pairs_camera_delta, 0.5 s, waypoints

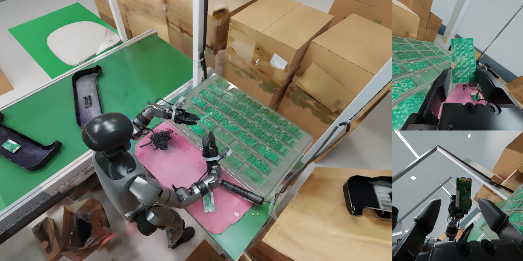R 51 21 940, -15 -98 -15, 38 -20 90, 67. L 1 -43 963, 95 26 -16, -26 40 -88, 47. Camera 1000, 0 -56 -83

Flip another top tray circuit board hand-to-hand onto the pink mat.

R: position x=-4 y=-24 z=-4 rotation rx=+5.8 ry=-4.4 rz=+1.5 grip=+1 | L: position x=+5 y=-4 z=-22 rotation rx=-2.5 ry=+4.8 rz=-3.8 grip=-7
